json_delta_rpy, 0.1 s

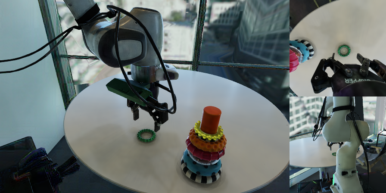R 502 -52 49, 0 0 -100, -15 99 0, 88. Camera 191 -426 417, 56 68 -47, 77 -63 0

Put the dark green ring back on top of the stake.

{"arm": {"position": {"x": 0.2, "y": -0.4, "z": -0.2}}}
